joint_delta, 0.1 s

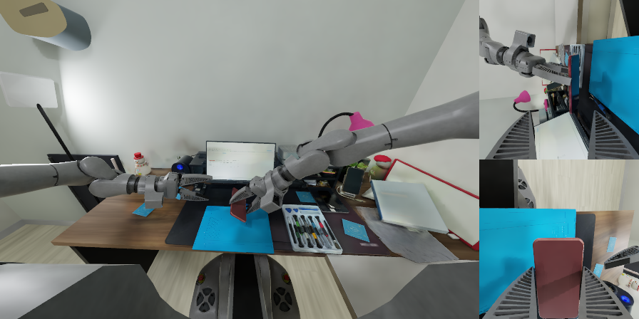R joints 34 -57 -137 -130 -16 8 22, 175 21 144, 21 60 -77, 5 78 62, 74. L joints 6 80 103 -86 55 -59 45, 212 154 206, 20 -95 -23, 0 24 -97, 97. Base. Camera -242 23 573, 89 0 -46, 0 -100 0

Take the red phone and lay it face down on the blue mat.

R500582528495547438571459 L482515496501508481465501 B500500500
